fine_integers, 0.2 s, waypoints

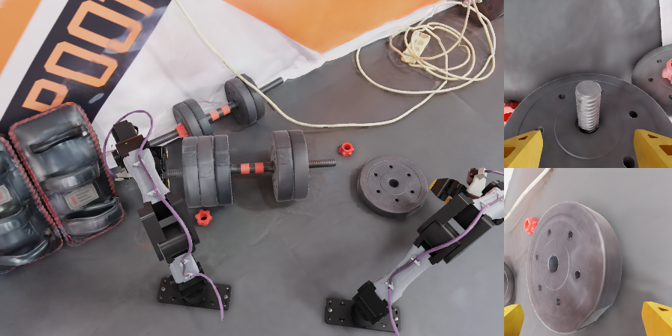R 347 -439 104, 61 48 -63, -10 -74 -67, 80. L 293 359 158, 41 -17 -90, 91 20 38, 62. Camera -361 20 1265, 53 7 -84, 13 -99 0
34722,-43886,10361,-23250,4261,-7505,8010,29273,35882,15790,17446,20562,1899,6172

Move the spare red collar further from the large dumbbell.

31321,-36905,8997,-23553,5026,-5265,7988,29272,35882,15794,17447,20562,1900,6248
